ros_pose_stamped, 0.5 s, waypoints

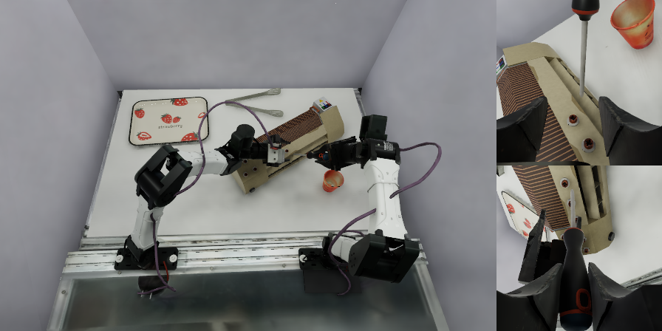R 273 -254 228, 51 31 -80, -77 -24 -59, 26. L 338 -169 150, 9 -99 -15, -85 0 -53, 50. Camera -189 -6 958, 50 -3 -86, -1 -100 3
right_pose: {position: {x: 0.2725, y: -0.2543, z: 0.2276}, orientation: {x: -0.777, y: 0.546, z: -0.128, w: 0.287}}
right_gripper: {position: 0.0258}
left_pose: {position: {x: 0.3381, y: -0.1689, z: 0.1499}, orientation: {x: 0.394, y: -0.646, z: 0.585, w: 0.291}}
left_gripper: {position: 0.0503}

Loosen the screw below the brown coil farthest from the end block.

right_pose: {position: {x: 0.2730, y: -0.2538, z: 0.2278}, orientation: {x: -0.775, y: 0.547, z: -0.128, w: 0.289}}
right_gripper: {position: 0.0000}
left_pose: {position: {x: 0.3380, y: -0.1688, z: 0.1439}, orientation: {x: 0.402, y: -0.646, z: 0.580, w: 0.290}}
left_gripper: {position: 0.0505}
